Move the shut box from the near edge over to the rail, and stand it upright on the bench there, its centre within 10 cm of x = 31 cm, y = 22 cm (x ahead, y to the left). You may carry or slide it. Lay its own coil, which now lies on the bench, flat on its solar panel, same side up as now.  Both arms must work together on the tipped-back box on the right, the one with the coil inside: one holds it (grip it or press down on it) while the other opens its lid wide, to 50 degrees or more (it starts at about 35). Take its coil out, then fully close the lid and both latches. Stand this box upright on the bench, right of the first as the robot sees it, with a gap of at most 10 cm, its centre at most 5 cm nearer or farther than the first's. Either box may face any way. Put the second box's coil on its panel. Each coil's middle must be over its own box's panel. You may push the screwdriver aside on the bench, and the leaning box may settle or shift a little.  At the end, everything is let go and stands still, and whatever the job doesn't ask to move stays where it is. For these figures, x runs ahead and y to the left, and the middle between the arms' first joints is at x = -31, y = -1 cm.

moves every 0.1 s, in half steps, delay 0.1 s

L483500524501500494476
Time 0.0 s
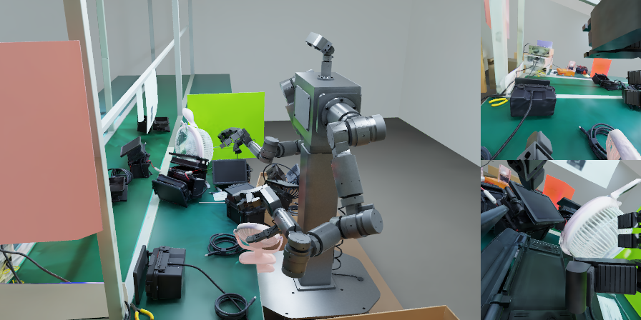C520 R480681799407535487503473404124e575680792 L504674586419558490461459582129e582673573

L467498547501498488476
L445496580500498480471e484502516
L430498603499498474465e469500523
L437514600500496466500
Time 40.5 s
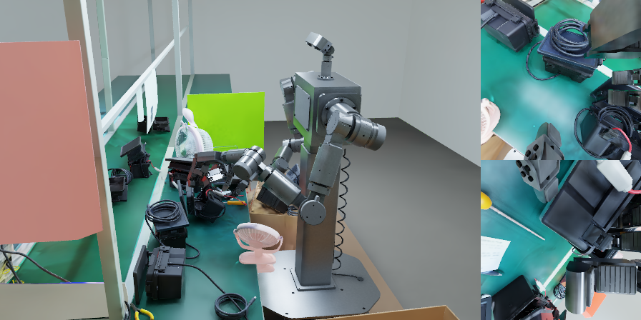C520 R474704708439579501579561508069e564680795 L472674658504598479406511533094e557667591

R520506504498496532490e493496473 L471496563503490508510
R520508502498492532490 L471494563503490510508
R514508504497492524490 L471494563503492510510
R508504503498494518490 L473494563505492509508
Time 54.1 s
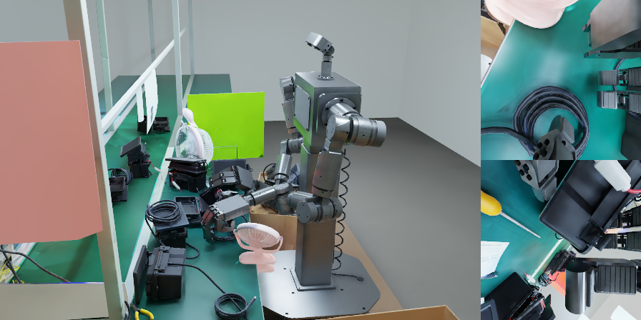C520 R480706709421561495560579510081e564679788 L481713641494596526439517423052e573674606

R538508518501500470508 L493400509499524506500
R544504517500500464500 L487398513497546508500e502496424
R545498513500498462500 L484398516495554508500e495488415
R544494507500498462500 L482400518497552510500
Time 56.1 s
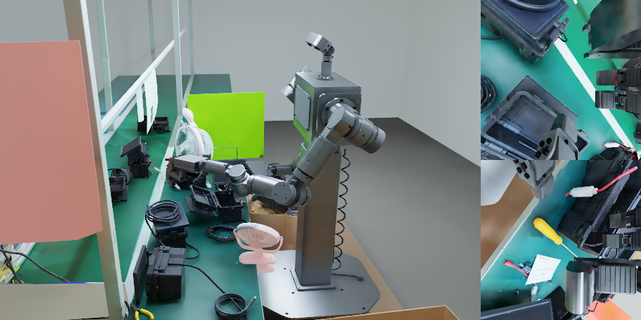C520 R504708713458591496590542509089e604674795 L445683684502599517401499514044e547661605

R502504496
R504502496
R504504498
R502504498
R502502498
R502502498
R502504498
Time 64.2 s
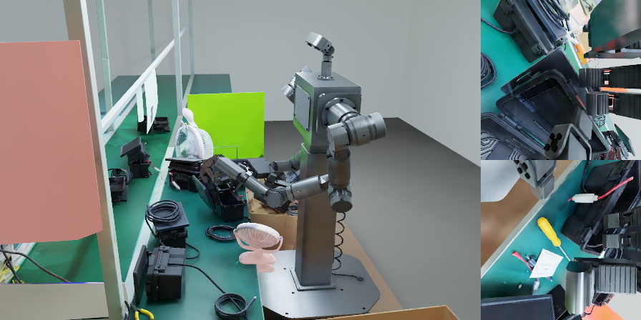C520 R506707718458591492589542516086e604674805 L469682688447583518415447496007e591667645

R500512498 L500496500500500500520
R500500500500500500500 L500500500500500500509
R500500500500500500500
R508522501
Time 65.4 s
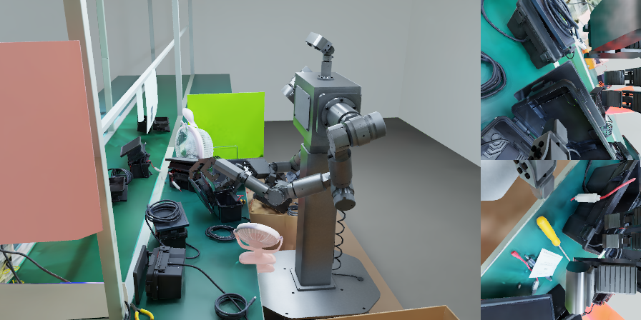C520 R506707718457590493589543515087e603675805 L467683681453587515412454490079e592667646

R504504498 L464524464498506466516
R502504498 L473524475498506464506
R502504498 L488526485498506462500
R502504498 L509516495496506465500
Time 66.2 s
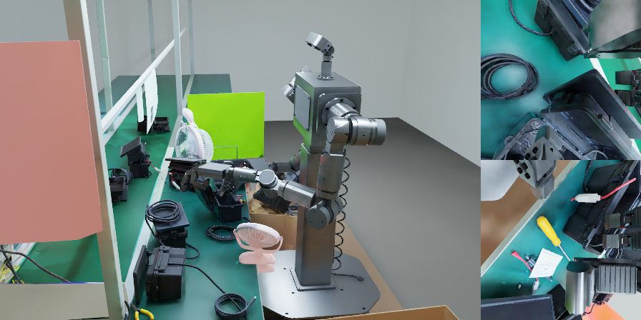C520 R506707719458590493589543515087e603674805 L468688677499599517400499498099e576675610

R502504498 L552462518499502490500
R504486500 L552468518501500494500
R504466504 L550474518
R515472510 L550484520499502506500
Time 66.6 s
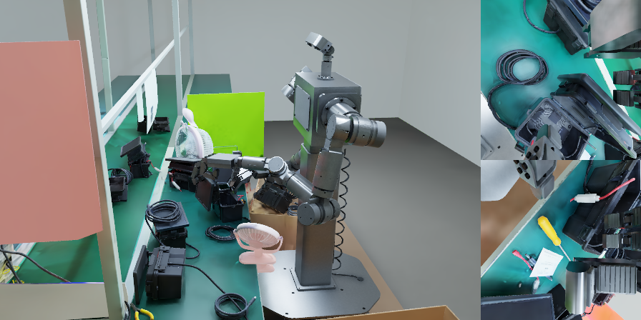C520 R507706719459591493589542516086e605674806 L478680680504599517400504499098e573674604

R527482513 L552490522501502512500
R540492517e536480516 L556500520499504512494
R546498519e536478520 L556506520497506512494
R537504528509492507500 L552512518495510511500e572506508
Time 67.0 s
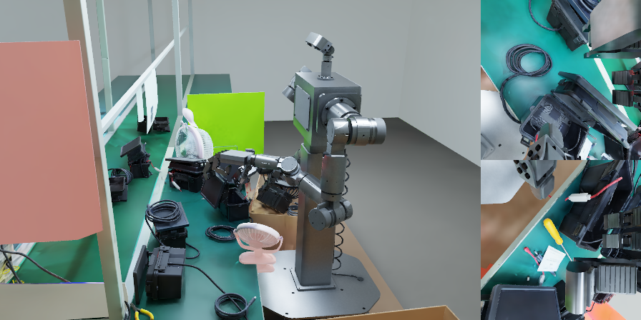C520 R513703722459591493590541516086e610671809 L489678684496599516400496501092e584677606

R528506535516484516500 L551516516493514511500e561504495
R520506522529474525500 L546522517493514505491
R515506508539466532500 L539526514492512501491
R507504495540462537500 L532526516492510497496
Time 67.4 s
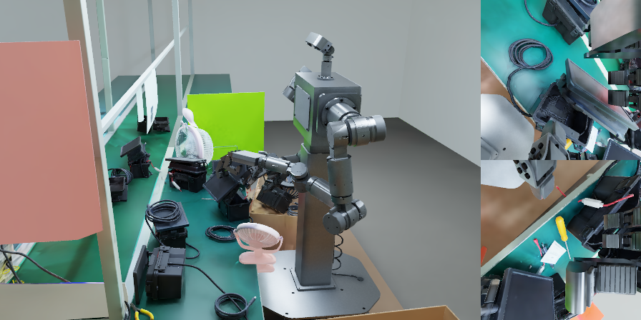C520 R519704727448585500580549536086e608670821 L499681689491599513401490511081e594677606

R500504484540462537500 L528526517493508493495
R498502480538462536500 L521526514493506489494
R498502482538462534500 L515524514495506487500
R498504482540462535495 L501502506497502494490
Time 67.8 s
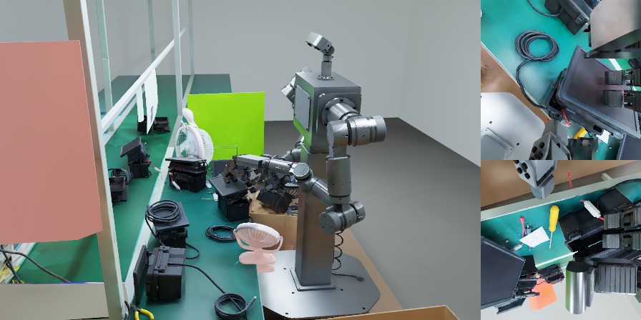C520 R519705724426568505551551569086e593672832 L505686692498600508402497517072e591677603

R496502481540462537495 L490478501498500500494
R496502481540462537500 L470468501495502506490
R496502479540462537500 L452466501495502509489
R496502481540464537500 L436486501495502511489e462494512
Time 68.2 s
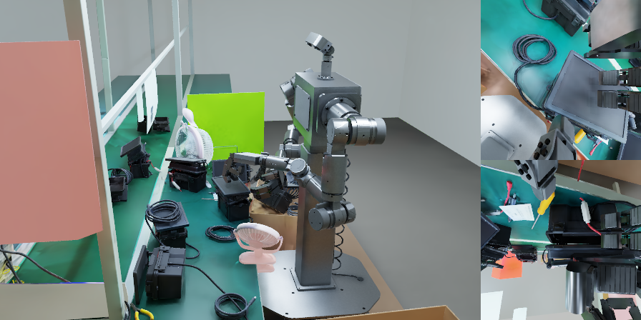C520 R518705720410544499516535592080e573673838 L501683692497600505402497519049e583676603

R500506480539464532500 L425506502494502513492
R501504474533466526500 L453526503497500508500
R493502471531470526500 L484538502
R486502462517484514500e499522437 L498536502
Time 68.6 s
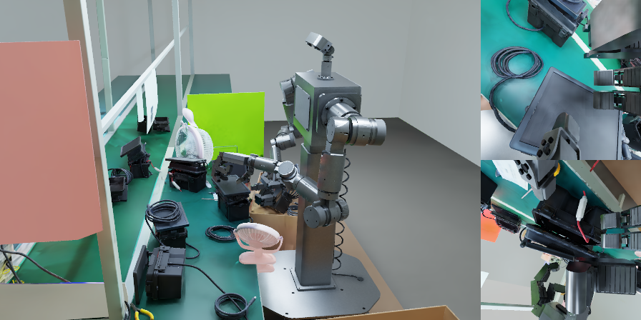C520 R517706715404523484486508599080e565675832 L490685692490600501402490519037e580676606

R479500453e507522434 L500528500
R487498470 L500524500
R497498492 L500522500
Re519504490 L500512498
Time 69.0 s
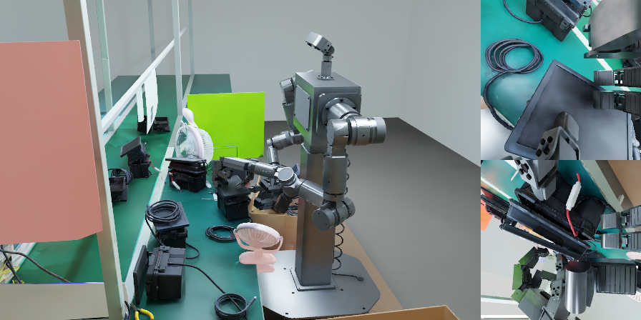C520 R515706708404521480481504598080e565679822 L490690693490599502403490520037e586677610

Re519504488 L500504498
hold
hold
hold
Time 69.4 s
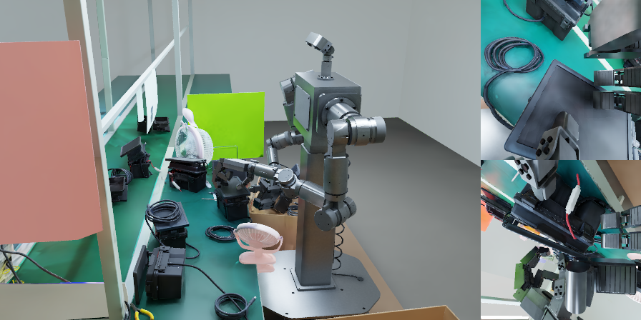C520 R515706708404521481481504598080e567679822 L490691693490599502403490520037e587677610

hold
hold
hold
hold
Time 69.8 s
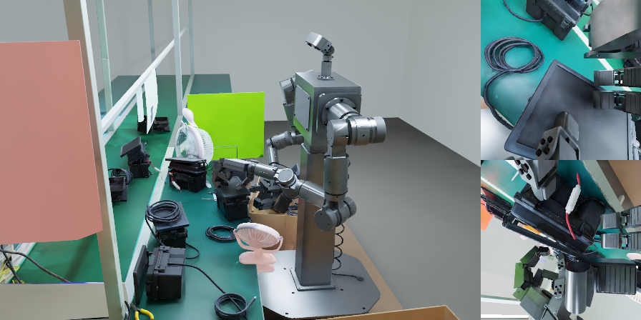C520 R515706708404521480481504598080e564678823 L490691693490599502403490520037e587677610

hold
R478496518500482500500
R454492533500466500500
R457496525502478500500e422472532 L500502500
R477500508e502504486 L500504500
R489500495 L500504500
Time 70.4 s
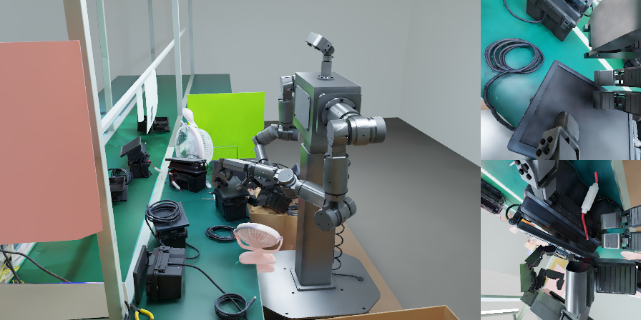C520 R508705712408520466466503594080e550674829 L490691693490599502403490520037e587677611

R489500495 L500502500
R490500497e516512480 L504502500
R490500497e525514475 L506502503
R494500495 L508500503
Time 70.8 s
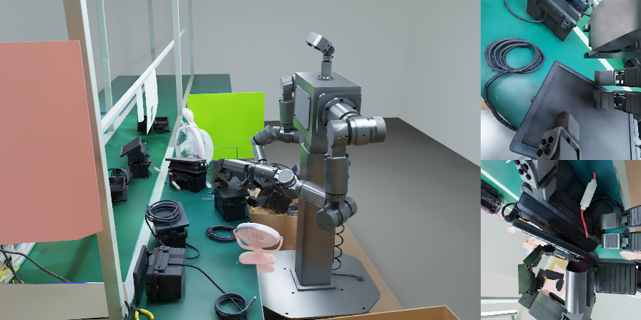C520 R507705711409521465465504594080e552675825 L490692693489599501402489520037e588677611

R494498497 L510500503
R496500500 L510500503
R498500500e518508484 L508500505
Re520508484 L504500502
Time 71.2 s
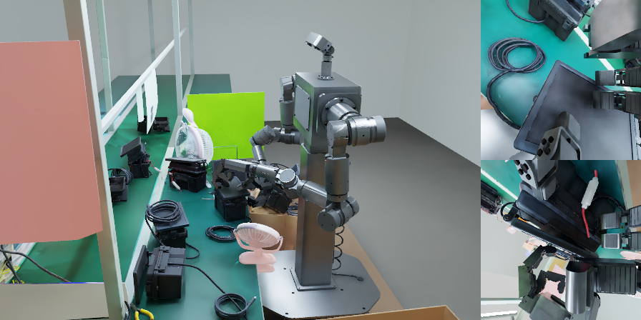C520 R506705711409521465465503594080e553676823 L491692693489599501402489519037e589677612

L502500502
hold
hold
hold
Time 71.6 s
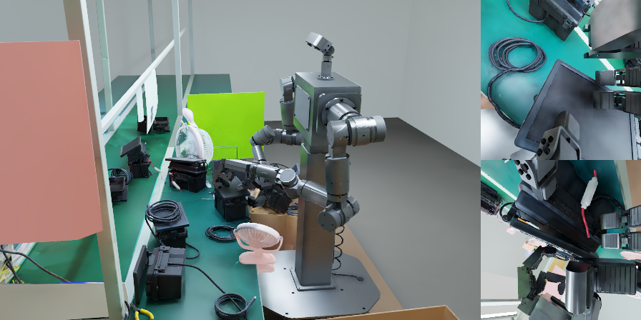C520 R506705711409522465465504594080e555677822 L491692693489599501402489519037e590677612

hold
hold
hold
R515498512 L502484498
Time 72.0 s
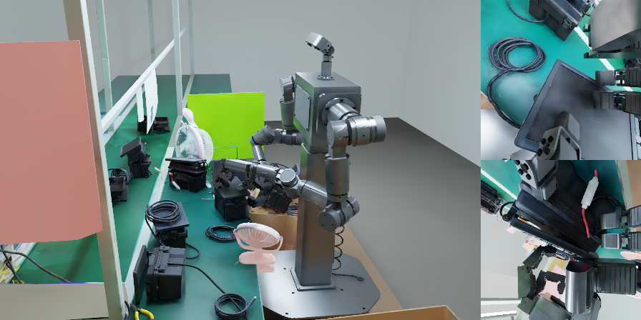C520 R506705711409521465465504594080e556677822 L491692693489599501402489519037e589677611

R533496526 L502466496
R519488542503500494500 L491460473498494500500
R498480554505500489500e498488534 L481456450498488500500
R485472561506500487500e482482536 L466474422498478500500
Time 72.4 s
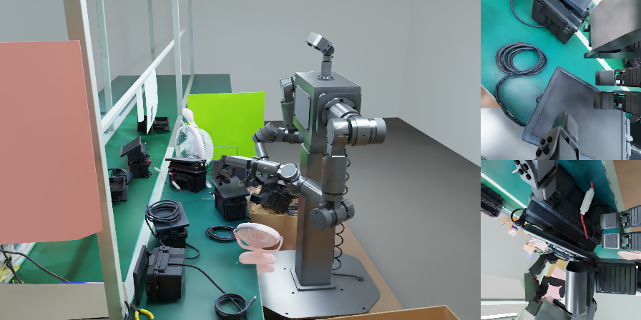C520 R509703717409524466466504594080e558676827 L491686690491600501402491517039e584677606

R481470564504500486500 L458494403498472502500
R482474550503500488500 L455502394496470502506
R488482537503498490500 L456500392496470500505
R494490517 L456500392496468500505
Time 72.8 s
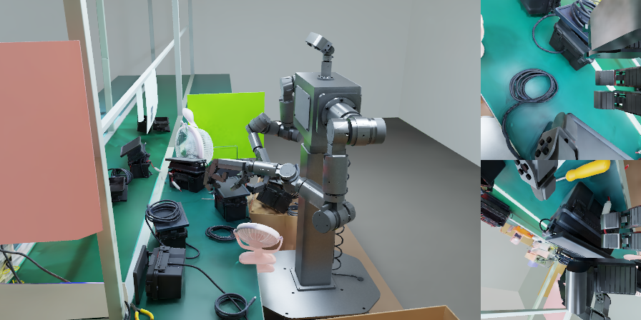C520 R505698729411533468467504594080e554672834 L482684670491600497400491497041e585677602

R500498504 L457500395496468502500e515504512
L464514409496470502500e525506533
L468528424496470500500
L481556454496472500500
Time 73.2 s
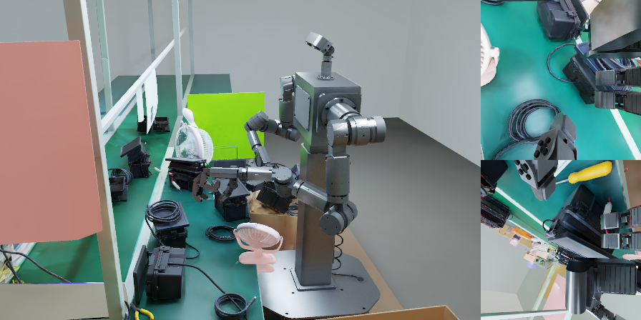C520 R504697731412534467466504594080e552671836 L474686649492599492404490474044e588677605

L490578479496474502500
L499574492494480499500
L501554494492486499500e493498507
L500524498496494502500
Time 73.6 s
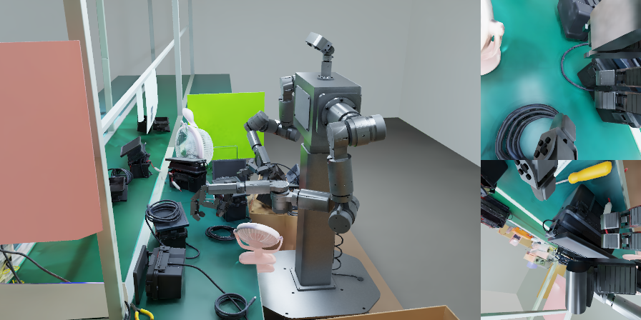C520 R504697731412534467466504594080e552671836 L472701644494599490410490458045e592677614

hold
hold
hold
hold
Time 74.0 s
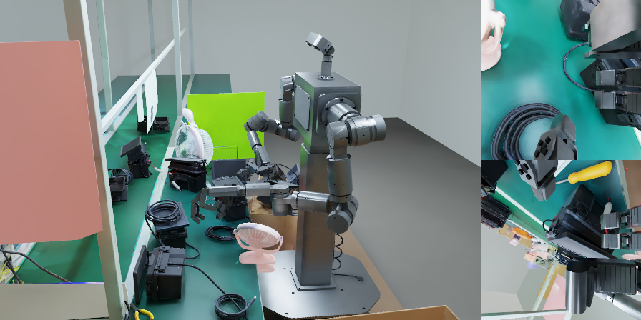C520 R504697731412534467466504594080e552671836 L472702644494599488410489457045e591677614

L500514502
L499528506
L501546508
L501558510
L501554508
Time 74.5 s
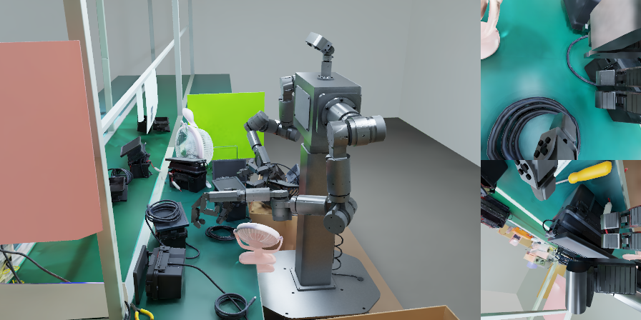C520 R504697731412534467466504594080e552671836 L472710646494599490410490457045e589677611

L499544506
L500534504
L500528500
L500524500
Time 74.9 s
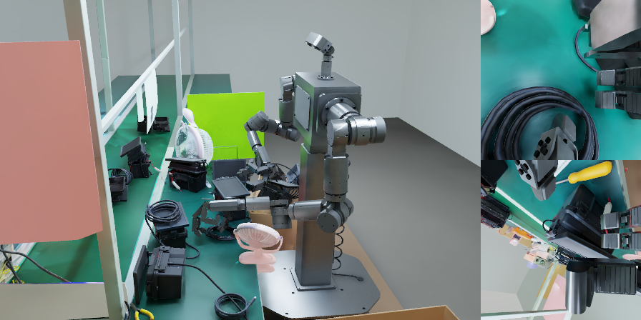C520 R504697731412534467466504594080e552671836 L472719648494599489410489457045e585677610

L498522500
L498516500500500500487
L500512500500500500487
L500514500500500500493
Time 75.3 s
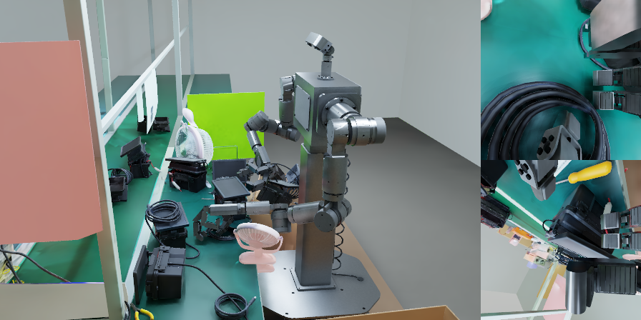C520 R504697731412534467466504594080e552671836 L472723648494599489410489457032e583677609

L500514500500500500493
L500510498498500500489
L500506498498500500493
L500504500500500500493
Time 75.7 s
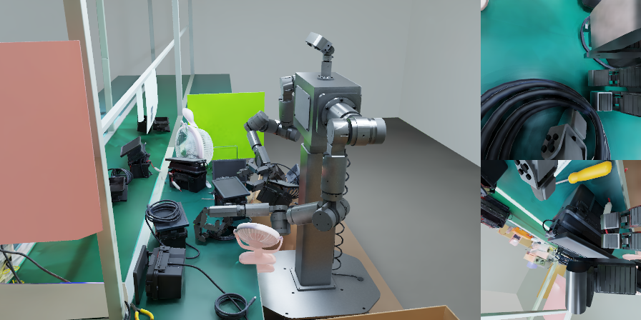C520 R504697731412534467466504594080e552671836 L472724648493599489411488457017e582677609

L500504500500500500494
L500502500500500500489
L500502500500500500495
hold
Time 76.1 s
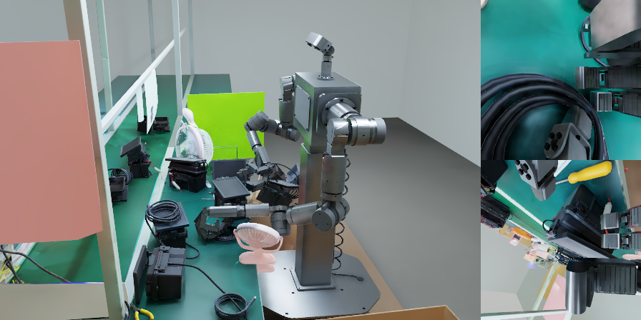C520 R504697731412534467466504594080e552671836 L472725648492599489411488456001e581676609

hold
hold
hold
hold
L502484498
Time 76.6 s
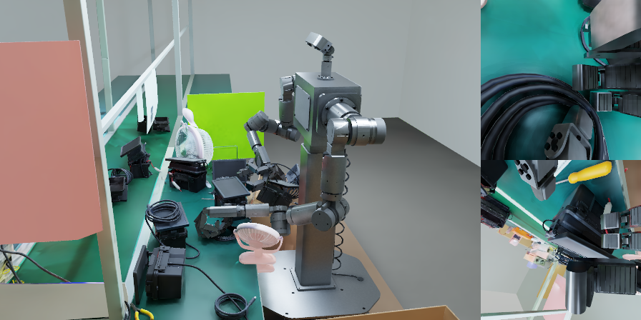C520 R504697731412534467466504594080e552671836 L472725648492599489411488456000e582677609

L502468496
L503452492
L503442488
L503450490
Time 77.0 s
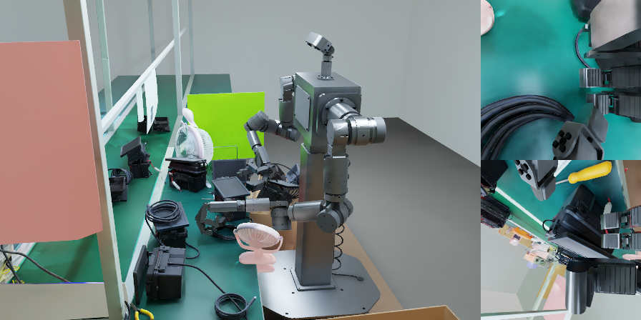C520 R504697731412534467466504594080e552671836 L472717646493599488411488457000e585677609

L503462492
L500482496
Le509500509
Le507500509
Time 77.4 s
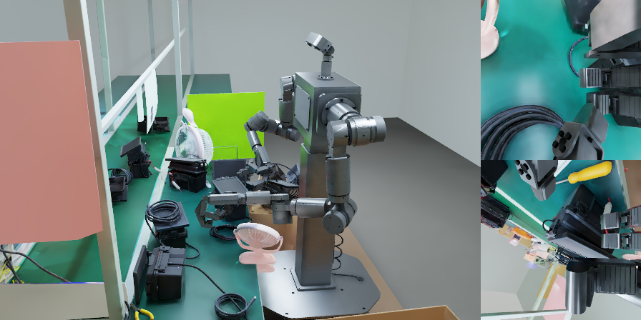C520 R504697731412534467466504594080e552671836 L472711644493599488411488457000e589678609

hold
hold
hold
L507500509500506500521
L514502520500512500521
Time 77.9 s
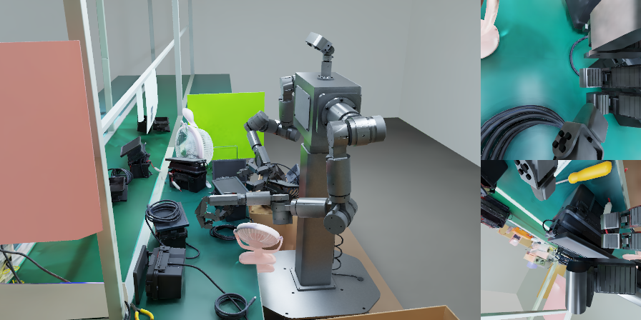C520 R504697731412534467466504594080e552671836 L473711645493599488410489457002e589678610

L516504522500514500535
L514504522500512500522
L508524515500508500512
L503544508
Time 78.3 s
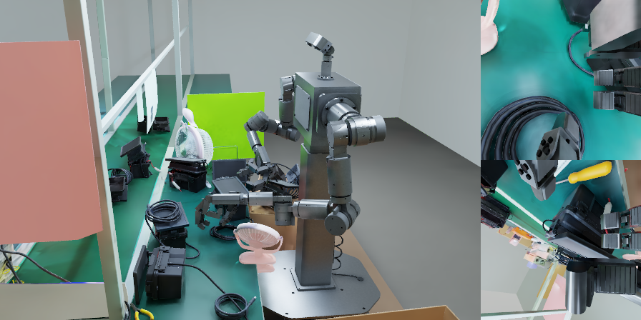C520 R504697731412534467466504594080e552671836 L476713649492599490407489465038e590678606

L500544500
L500536500
L500530500
L498524500
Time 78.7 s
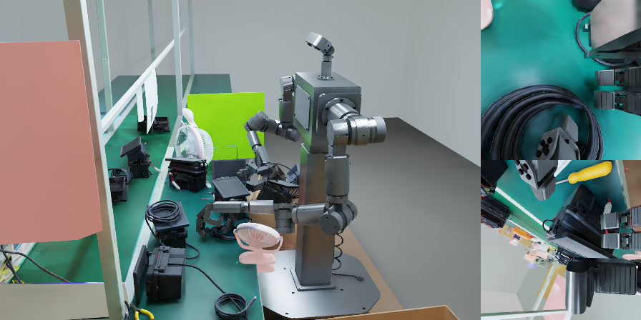C520 R504697731412534467466504594080e552671836 L476721650493599490407490466040e587677604

L498512500
hold
hold
hold
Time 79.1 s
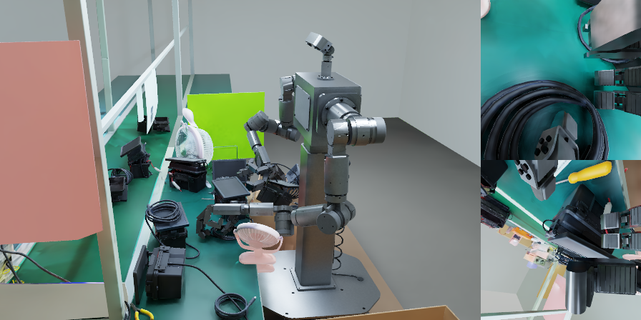C520 R504697731412534467466504594080e552671836 L476723651492599491407489466039e585677604

L500506498498500500493
L500510498498500500493
L500514498498500500488
L502516498500500500491
L502510498500500500496
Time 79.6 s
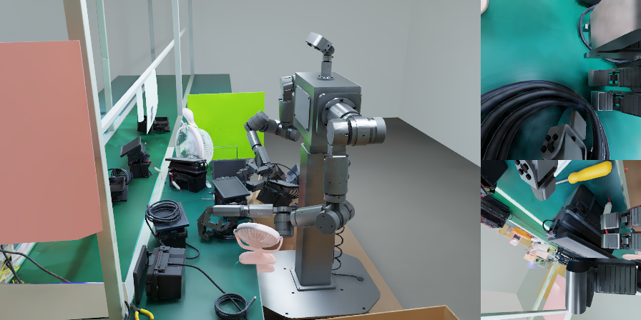C520 R504697731412534467466504594080e552671836 L475724650491599490407488466022e584677604

L500506500500500498494
L500506500500500498495
L504504500500502498494
L502500500498500500491
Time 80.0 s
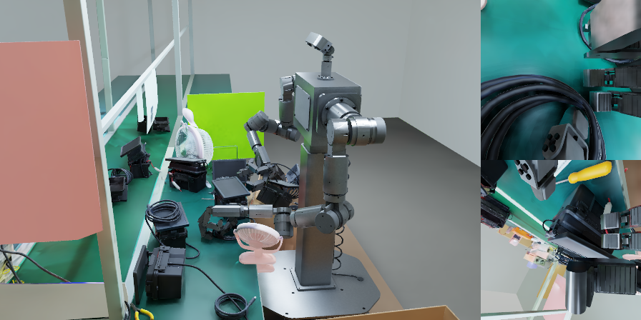C520 R504697731412534467466504594080e552671836 L475725650491599491407488465012e584677604

L502502500498500500495
hold
hold
hold
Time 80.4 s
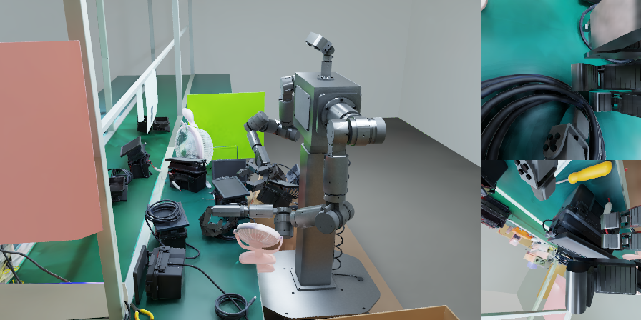C520 R504697731412534467466504594080e552671836 L475725650491599490407488465000e584677604

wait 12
L500496498
L500490498
L502486500
L502482502
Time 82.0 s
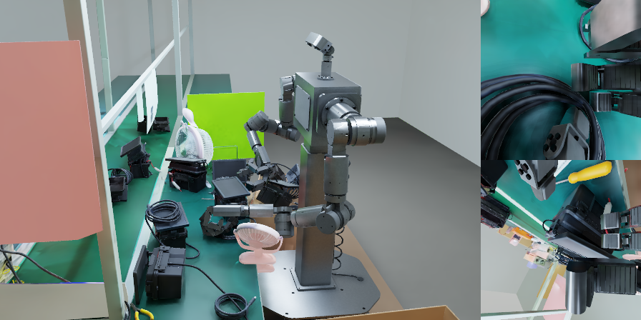C520 R504697731412534467466504594080e552671836 L476724650492599489407489466000e585677604

L500480500
L500478500
L500486500
hold
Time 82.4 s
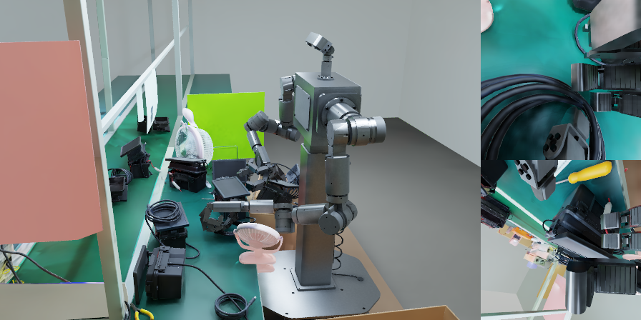C520 R504697731412534467466504594080e552671836 L476720650492599489407489466000e587677604

hold
hold
L504488502500504500500
L508476503500508500500
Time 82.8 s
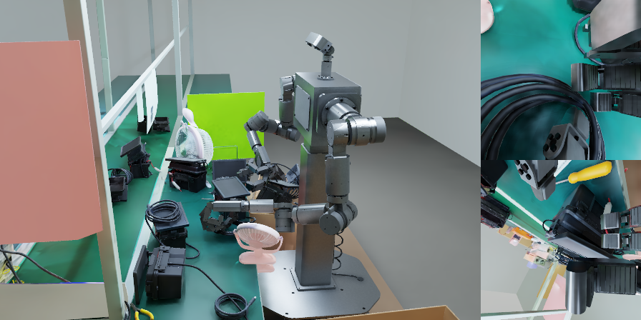C520 R504697731412534467466504594080e552671836 L476719650492599489406489467000e588677604

L513460506500512498500
L517446508500516498500
L519442510502518498500
L519444512502518498500
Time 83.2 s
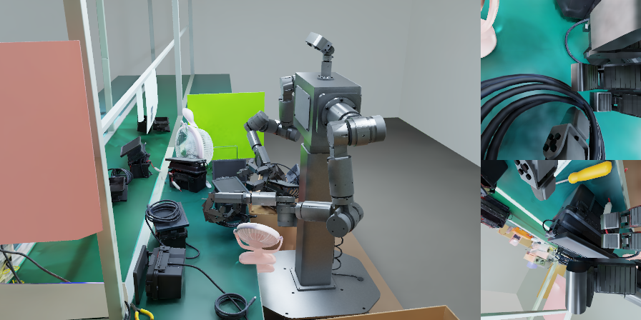C520 R504697731412534467466504594080e552671836 L479710651492599489403489476000e593678602

L518444516502518498500
L518448520504516500500
L512468517506510499500
L512468515504510498500
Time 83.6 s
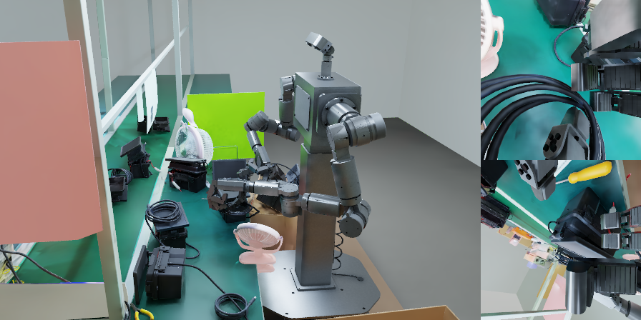C520 R504697731412534467466504594080e552671836 L482699654490599490401489488000e599678604

L516452520502514498500e446492422
L513448528502518498500
L510454533502518498500
L503466547500512500500
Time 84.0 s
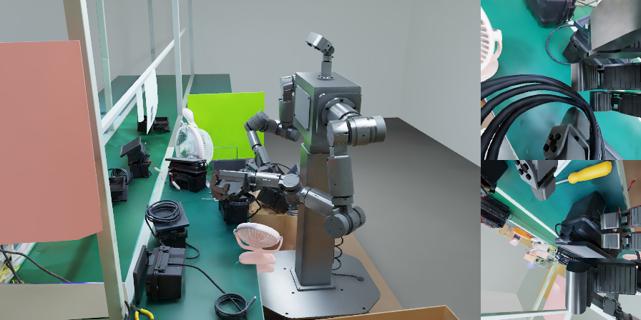C520 R504697731412534467466504594080e552671836 L485690659491599493400491499000e590676593

L495478564500508500500
L490484573500508500500
L488486575502506500500
L484490573502504500500e480502568
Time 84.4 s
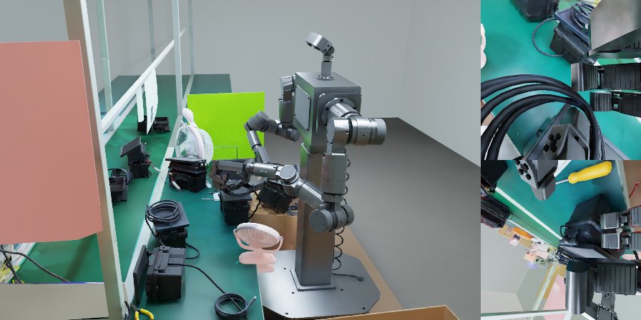C520 R504697731412534467466504594080e552671836 L484685672490599493401491505000e581675597

L482492570
L480496568
L479498566
L477498564
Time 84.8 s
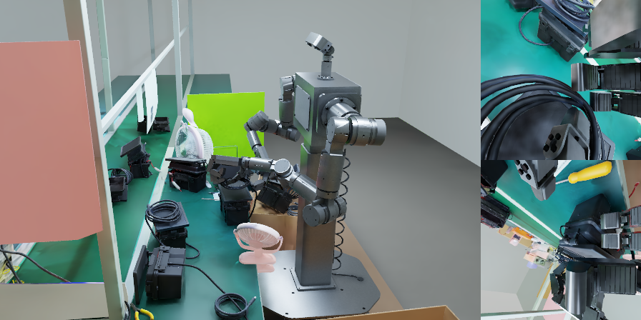C520 R504697731412534467466504594080e552671836 L481685686491599493401491506000e578675612

L477498564
L480498552
L486498539
L492498519
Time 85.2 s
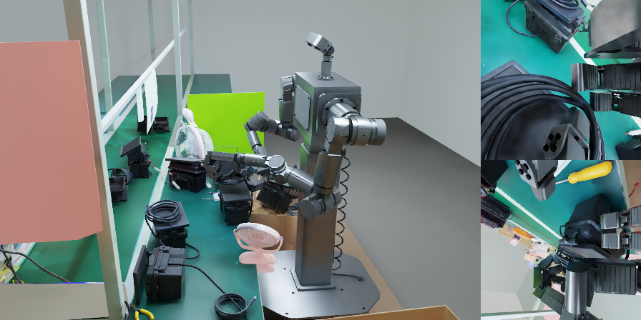C520 R504697731412534467466504594080e552671836 L476685698490599493401491506000e576673624

L497498506
hold
hold
hold
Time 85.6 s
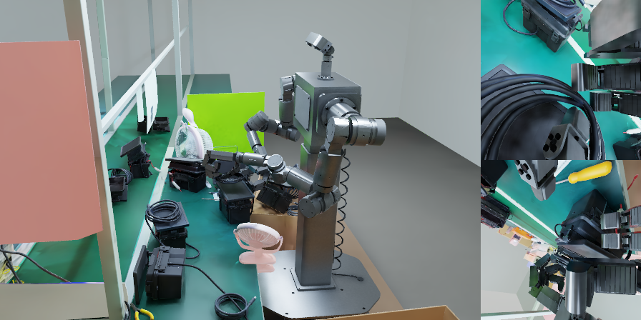C520 R504697731412534467466504594080e552671836 L475685699490599493401491506000e576672626

L511506489
L521514476
L523522474
L521522478
